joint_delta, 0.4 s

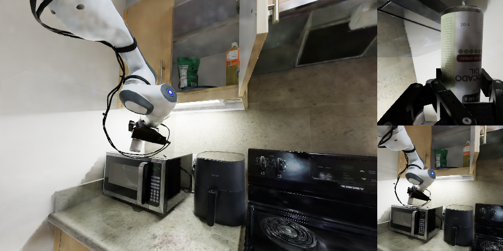R joints 15 -6 -5 -126 86 138 -94, 611 229 397, 48 77 -42, -78 59 21, 53. Camera 74 -257 399, 92 37 8, 37 -93 3

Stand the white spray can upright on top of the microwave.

R521623530633584523405460
